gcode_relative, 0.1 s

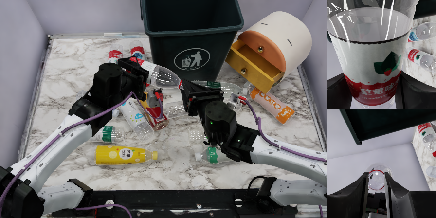R 290 -36 290, 97 21 -12, -15 10 -98, 25. L 361 121 290, 79 -52 -34, -31 14 -94, 52. Camera -168 36 974, 48 0 -87, -1 -100 0

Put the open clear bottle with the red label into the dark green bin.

T1 G91 G1 X0.4 Y0.2 Z-0.2 A-0.3 B0.0 C0.1 S8.9
T2 G91 G1 X0.1 Y0.3 Z0.1 A0.0 B0.0 C0.0 S42.6
